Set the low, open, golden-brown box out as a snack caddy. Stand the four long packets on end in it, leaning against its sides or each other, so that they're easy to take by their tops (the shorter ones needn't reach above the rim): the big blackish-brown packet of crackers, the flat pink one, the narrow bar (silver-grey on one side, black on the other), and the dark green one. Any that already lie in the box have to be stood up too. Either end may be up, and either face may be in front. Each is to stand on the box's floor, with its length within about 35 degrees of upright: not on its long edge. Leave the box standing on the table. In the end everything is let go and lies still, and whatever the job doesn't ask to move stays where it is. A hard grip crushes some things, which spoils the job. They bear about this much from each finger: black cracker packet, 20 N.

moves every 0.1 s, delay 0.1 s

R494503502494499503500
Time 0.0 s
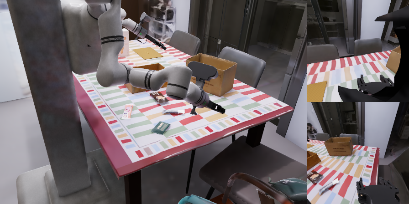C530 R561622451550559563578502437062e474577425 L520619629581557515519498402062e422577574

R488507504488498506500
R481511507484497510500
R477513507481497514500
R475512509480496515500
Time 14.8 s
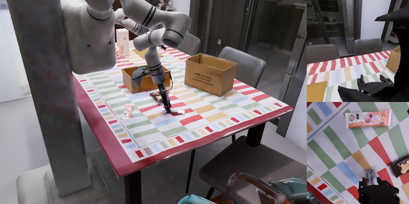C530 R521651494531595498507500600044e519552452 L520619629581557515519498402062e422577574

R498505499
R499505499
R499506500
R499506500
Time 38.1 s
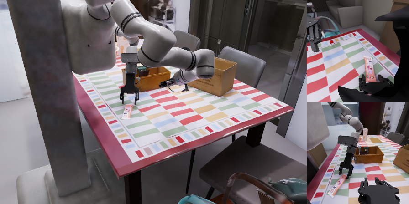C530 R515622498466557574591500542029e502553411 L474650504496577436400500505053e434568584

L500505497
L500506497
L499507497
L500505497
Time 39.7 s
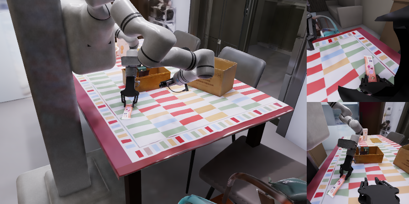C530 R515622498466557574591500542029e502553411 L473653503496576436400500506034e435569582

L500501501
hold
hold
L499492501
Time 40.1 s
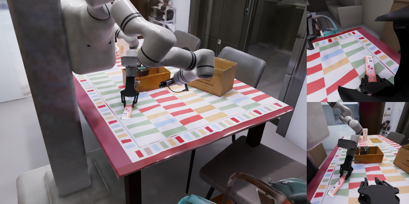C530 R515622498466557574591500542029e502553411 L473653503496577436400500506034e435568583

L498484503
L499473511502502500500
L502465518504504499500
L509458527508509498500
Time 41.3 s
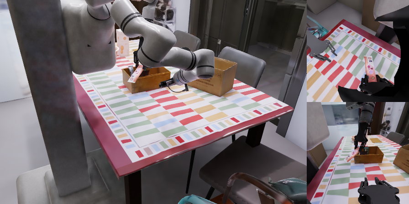C530 R515622498465557574591500542029e502553411 L488613534485595472412500547034e458534590

L526469542517515489500
L525472540517516488500
L525475539516516486500
L521482537516516485500
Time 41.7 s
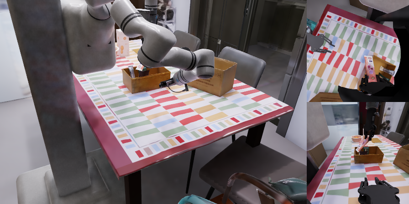C530 R515622498465557574591500542029e502553411 L499601552500600499427500568033e461522590

L520487536516515484500
L519498530515515482500
L518506527514515481500
L518520521512514482500
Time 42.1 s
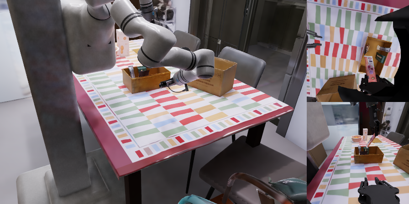C530 R515622498465557574591500542029e502553411 L506599563523596516442500581033e458519593

L521528516510512482500
L516529507507509487500
L512525501504507492500e494529501
L509517498502504495500e496522500
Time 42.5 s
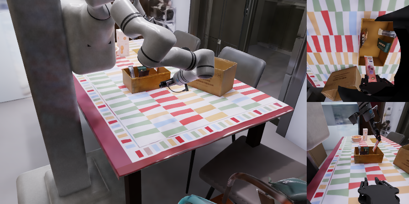C530 R515622498465557574591500542029e502553411 L513609569546586524455500589033e454526597

L504513499
L503505499
L501502500
hold
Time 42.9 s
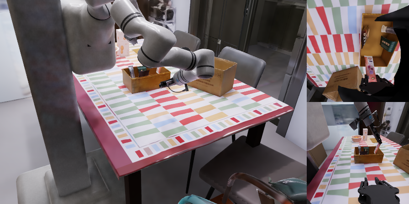C530 R515622498465557574591500542029e502553411 L515613569549584523457500590033e453532596

hold
L503511502
L506522503
L506525502
L506521500500501500500
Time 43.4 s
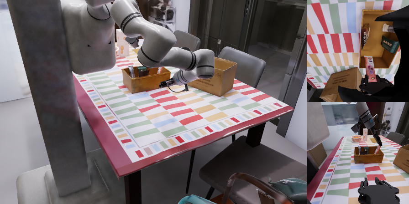C530 R515622498465557574591500542029e502553411 L516618570549584524457500590033e453535596

L505517501
L503514501
L503511500
L502510500
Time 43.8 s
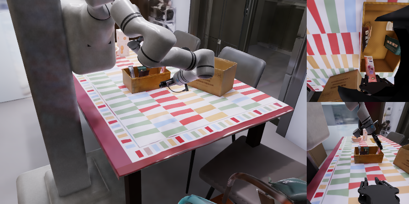C530 R515622498465557574591500542029e502553411 L518625570549584524457500590033e452539595

L502508500
L501505501
L502505500
L502506501
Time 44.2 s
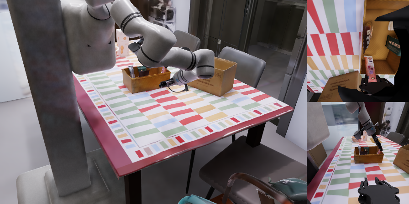C530 R515622498465557574591500542029e502553411 L519628571549584524457500590033e452540594

L502508500
L501505500
L500502500500501500514e496505501
L500500500500501500512e496504501
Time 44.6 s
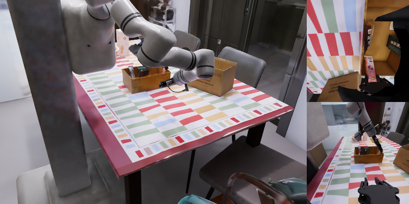C530 R515622498465557574591500542029e502553411 L520629571549584523457500591034e452541593

L500500500500500500508
hold
hold
hold
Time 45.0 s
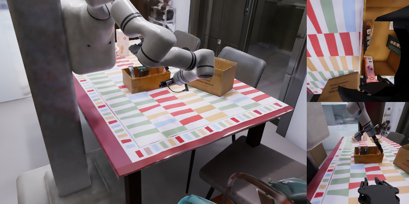C530 R515622498465557574591500542029e502553411 L520630571549584523458500591044e451542594

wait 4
L495491498
L491482496
L490474496
L489470498
L490467498
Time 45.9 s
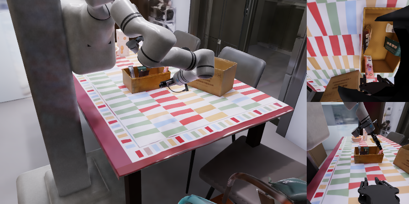C530 R515622498465557574591500542029e502553411 L516622568549584523458500591044e452539595

L491466500
L496479502
L499494503
L499500502
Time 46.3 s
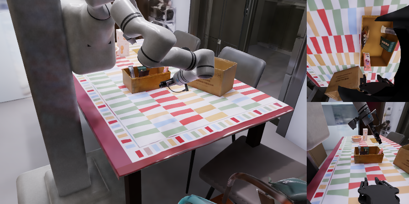C530 R515622498465557574591500542029e502553411 L514612568549584523458500591044e452533597

hold
hold
hold
hold
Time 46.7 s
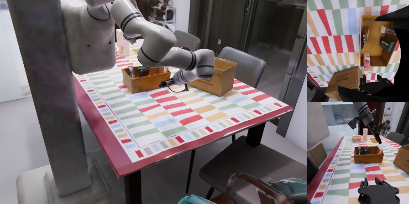C530 R515622498465557574591500542029e502553411 L514611568549584523458500591044e452533597

hold
hold
hold
hold
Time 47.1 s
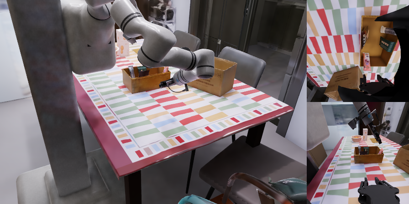C530 R515622498465557574591500542029e502553411 L514611568549584523458500591044e452533597

hold
hold
hold
hold
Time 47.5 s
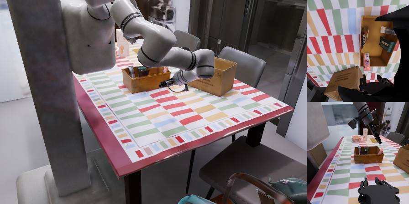C530 R515622498465557574591500542029e502553411 L514611568549584523458500591044e452533597

done
